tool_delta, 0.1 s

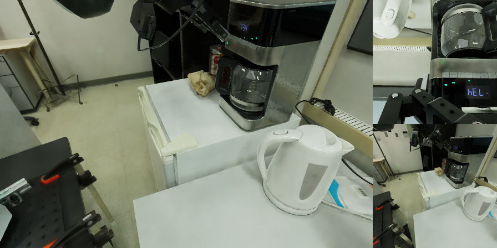R 68 110 485, 70 67 26, -35 0 94, 88. Camera 417, -1 61 79, 100 2 0

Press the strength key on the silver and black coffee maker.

R499500502500500500500
